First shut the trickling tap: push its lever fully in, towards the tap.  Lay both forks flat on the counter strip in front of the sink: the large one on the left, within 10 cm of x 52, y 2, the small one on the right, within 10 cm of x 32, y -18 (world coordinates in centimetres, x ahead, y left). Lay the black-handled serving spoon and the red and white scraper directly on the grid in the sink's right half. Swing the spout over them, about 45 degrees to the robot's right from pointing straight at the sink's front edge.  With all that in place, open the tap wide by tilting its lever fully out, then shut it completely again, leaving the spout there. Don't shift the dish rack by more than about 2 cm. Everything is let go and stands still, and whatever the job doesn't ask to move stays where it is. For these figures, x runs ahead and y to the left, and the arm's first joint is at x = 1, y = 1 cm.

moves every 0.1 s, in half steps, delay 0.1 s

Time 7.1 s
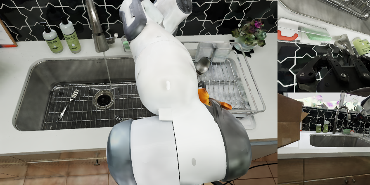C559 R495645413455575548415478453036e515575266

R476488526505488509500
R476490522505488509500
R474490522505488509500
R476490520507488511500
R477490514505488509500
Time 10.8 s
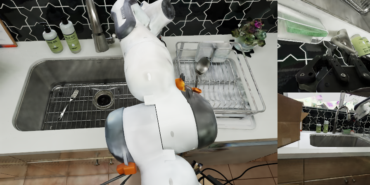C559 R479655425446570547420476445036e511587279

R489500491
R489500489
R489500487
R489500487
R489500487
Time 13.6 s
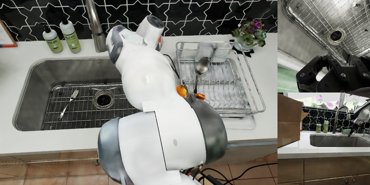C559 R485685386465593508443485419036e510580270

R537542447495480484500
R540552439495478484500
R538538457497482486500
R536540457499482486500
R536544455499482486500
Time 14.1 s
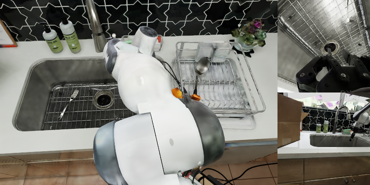C559 R486695375472596498450484415036e508579269

R537552445499480484500
R536538461501484488500
R536540459499484488500
R536542457499482488500
R537550449499480486500
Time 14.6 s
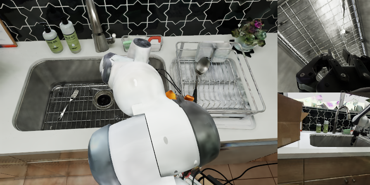C559 R486705365479598492457484411036e506579268

R534536463501484488500
R532538463499484488500
R529536467499484490500
R531536469499484490500
R531536473501486490500
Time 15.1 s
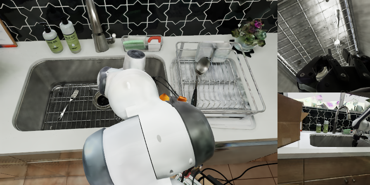C559 R487714354487598487464483408036e504579267

R529526487503488492500
R529522493503490494500
R526518498503490494500
R528516503503492494500
R526516504503492494500
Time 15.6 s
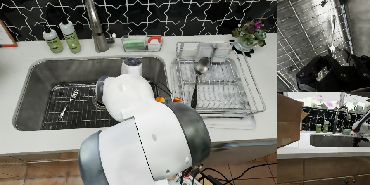C559 R488720347492598485468483407036e503579267

R526516506502492496500
R525516508502492496500
R525516510502494496500
R525516512502494496500
R523512516504494496500
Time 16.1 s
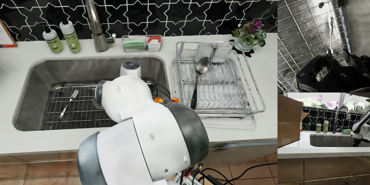C559 R489722344494598483470482406036e502579266

R522508520504494496500
R522504522504496496500
R522504522
R524502522
R524502524
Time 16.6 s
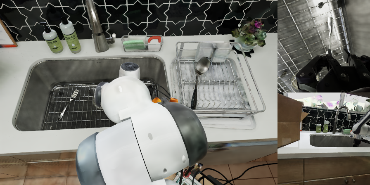C559 R489723344495598484471483406036e502579267

R524502520
R518502518
R513502513
R503500510
R499500506
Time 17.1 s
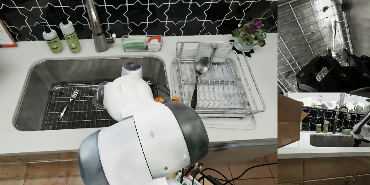C559 R492723346496599485472485405036e502580267

R496500502
hold
hold
R498500498
R498498496
R498498496
R498498496
R498498496
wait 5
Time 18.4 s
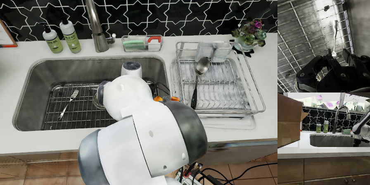C559 R491723347496599485472485405036e502580268

R499524492500500502489
R497544488500500502489
R497554486500500502492
R493562487
R491558491
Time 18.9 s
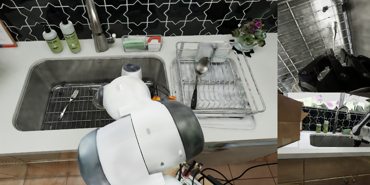C559 R492727345497599483473483405025e501582269

R490552495
R492544497504502504500
R494536499506502505500
R496524504506502505500
R494522503506504505500
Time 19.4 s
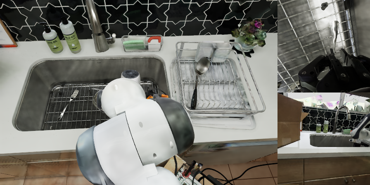C559 R491735343498598483473483405025e499585272

R494522501504504504500
R494522501504504504500
R494522503504502504500
R494522503506502505500
R491520505506502505500
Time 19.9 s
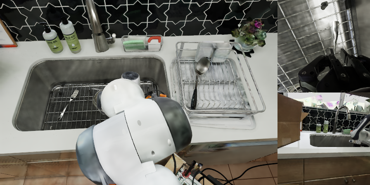C559 R492737342498598483473483405025e498586273

R491518505505504507500
R493514505503504506500
R495512506504502504500
R495510506504502504500
R493508505504502504500
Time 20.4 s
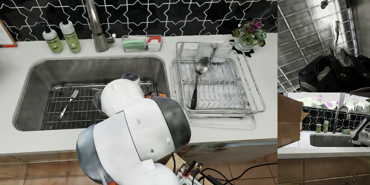C559 R491738342498599483473483405025e498587274

R493508505504502504500
R498506502
hold
hold
hold
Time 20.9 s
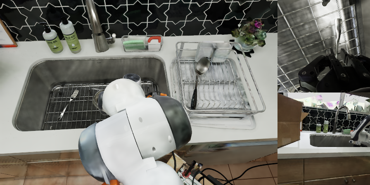C559 R491739343496599485472484405025e499588275

hold
hold
R500498498500500500475
R500498498500500500475
R500498498500500500479
R500498500500500500488
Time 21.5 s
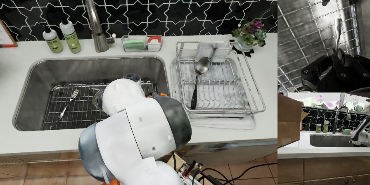C559 R491740343496599485472484405008e499587275

hold
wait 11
R502466504
R503436506
R510396501500496500496
R519366488498490498496
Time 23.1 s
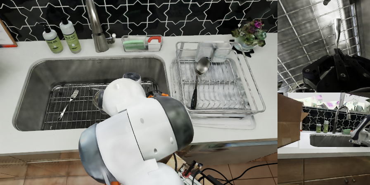C559 R490736345495599486473485405004e500585273

R525346472496486498496
R528340458496484496496
R531340449496484496496
R533342443496484496496
R534348431496484496496
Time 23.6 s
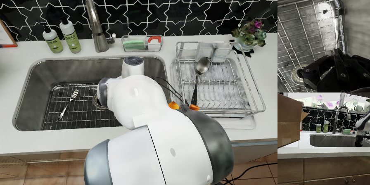C559 R493709343495599486484485402004e509572258

R535354423499484494496
R535366405499484494496
R534376393499484494496
R533394377498486496496
R532408370500486496496
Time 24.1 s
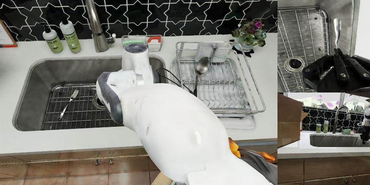C559 R497684330498599484497484401004e522562237

R529432378500490496496
R526450390503492494496
R521470426503496494496
R517498449503500494496
R517520465501502492496
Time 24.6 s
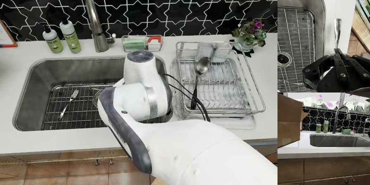C559 R500673311498599484507484402004e535560217

R516536481501504492496
R514540495503504492496
R511536507503504492496
R513532511503506492496
R513522515503506492496
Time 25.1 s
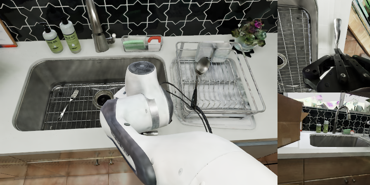C559 R500679306498598483508483402004e536561215

R512522517503506492496
R512520519503506492496
R512520519503504492496
R512518517503504492496
R512518517503504492496
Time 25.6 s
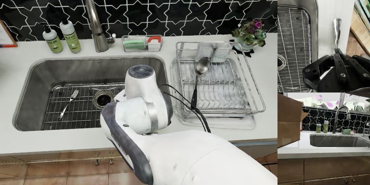C559 R501682306498599483507483402004e535561216

R510514517503504494496
R510512517503504494496
R510510517503504494526
R510508517503504494526
R511506515503504494523
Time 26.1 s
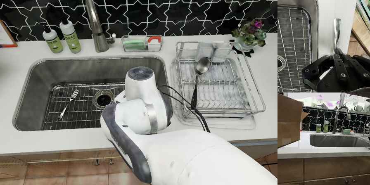C559 R501684306498599483507483402011e535560217

R511506515503504494515
R511504515503504494506
R511504513501504494500
R509502511500504496500
R503500508
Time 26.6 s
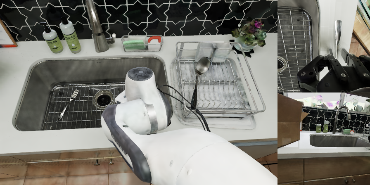C559 R502685307500599484506484401031e534560218

R501498508
R499496506
R500496504
hold
hold
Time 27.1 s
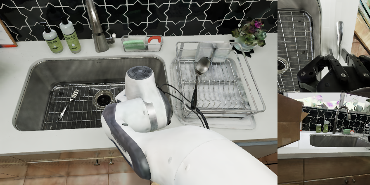C559 R502685308500599485505485401031e534560219

hold
hold
hold
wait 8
R500474500
R500446500
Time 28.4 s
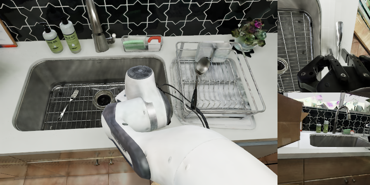C559 R502684308501599484505484401031e534560219

R501432512502506500500
R502426524506514503500
R506440547510528503508
R512456563512538503508
R517472578512546505511
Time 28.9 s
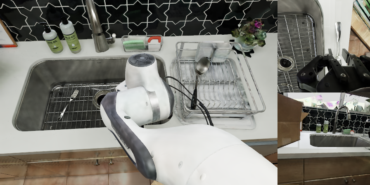C559 R502674313499599486498486401036e536561217

R516484588511550507506
R511492597513554507510
R509498603513554507506
R508498607513554507510
R508498607513554507506
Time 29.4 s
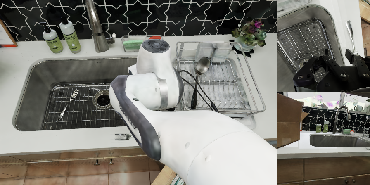C559 R506669327493600495468494405052e534560220

R508498609513554507510
R508498609513554507506
R510496611513554507510
R510496613513554507506
R506500585509540507500
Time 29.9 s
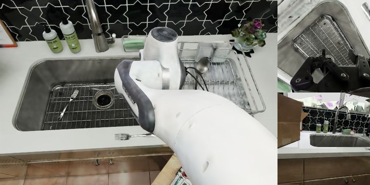C559 R509667345490599506440499420067e529561229

R506500587509538507505
R508500591511540507505
R506500583512536505500
R508500589510536505505
R509498595509538507505
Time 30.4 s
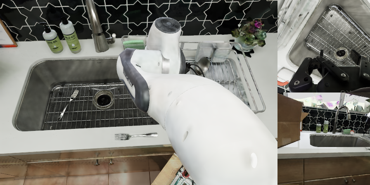C559 R512665358490599514423502437074e526562236

R510498593509534507500
R511498601510534505500
R512498606510534505500
R512498612512536505500
R512498616512534505506
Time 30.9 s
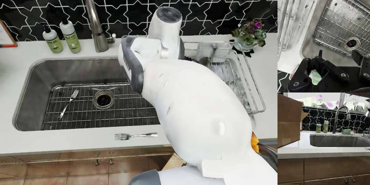C559 R514662373492597521411502454079e522564245

R513498618510532505506
R513498620510532505505
R510502593506524505500
R508504593506520505500
R507502595504520504500
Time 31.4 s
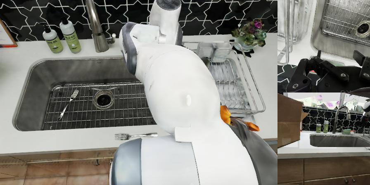C559 R517659391495596528404503471085e517569256

R511498603504522504500
R506502583502516504500
R506504585502516504500
R508504591501516506500
R509500601503518506500
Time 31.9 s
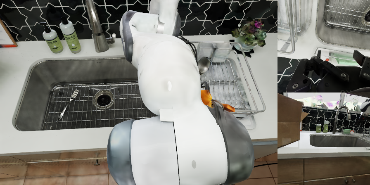C559 R520656405497595532402503481085e515575266

R506504585502514504500
R506508587502516504500
R504508585501516506500
R504508585501514506500
R505508579501512506500
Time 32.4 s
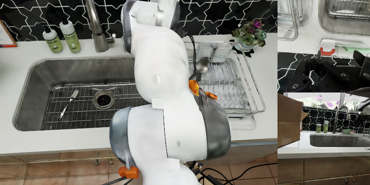C559 R522653418500594534400503491085e514584276

R502512564501510506500
R499514556501508506500
R496516548501508506500
R496514542501506506500
R495516538499506506500
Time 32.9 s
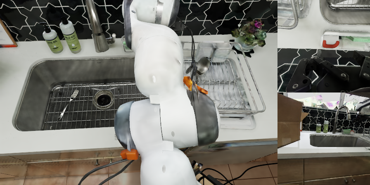C559 R524651427502594535400503496085e515592284

R497516534499504508500
R497516534499504508500
R497516532501504508500
R495518530501504508500
R492520523499502508500
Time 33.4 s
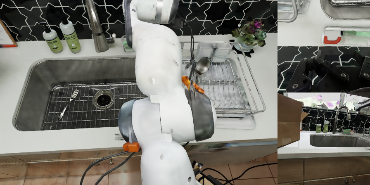C559 R525650431503593536400503499085e516598288

R490520517499502508500
R491520513499502508500
R491520509499500508500
R491520507499500508500
R493520505499500508500
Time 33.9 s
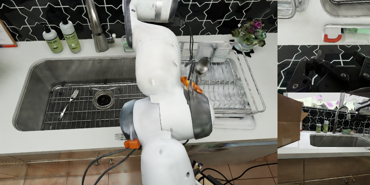C559 R525650433503593536400504500085e516601290

R495518506499500508500
R496514504
R498506504
hold
R496498500
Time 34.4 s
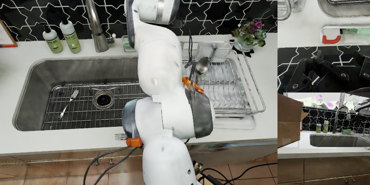C559 R524653434500593536400500501085e517602290

hold
hold
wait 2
R483482484506490501491
R465466471514482501491
R440444448522470504481
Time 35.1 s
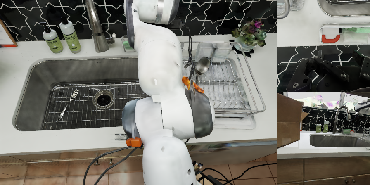C559 R523652435499593538400500499079e517600289

R423430423525464508488
R411420399523462508482
R406416381521462508490
R405414373519466508484
R407416373517470508493
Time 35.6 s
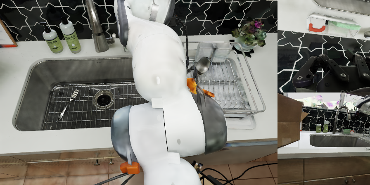C559 R509637428488585551402499479054e514584276

R411418375516474505488
R415418380514476503495
R418418384514478503491
R422418388514480501495
R427422395514480499490
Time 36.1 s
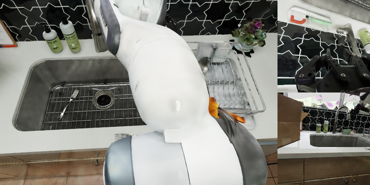C559 R489619411475579556407496464039e515570257

R431428399514482497495
R436450412512488497495
R441472424508492497500
R444494437504508496500
R443504445502520498500
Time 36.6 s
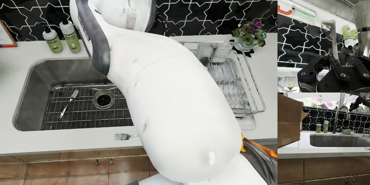C559 R474606397469575559411499454030e518564244

R442508451502532498500
R442508455502536500500
R457506464502530502500
R463504470502528502500
R472502477504526502500
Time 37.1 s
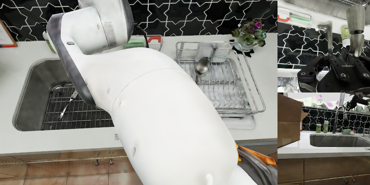C559 R462607391480575563405500470030e517563240

R476502480502526500500
R478502480502522500500
R484502482500518500500
R487500487500516500500
R489498489500514500500
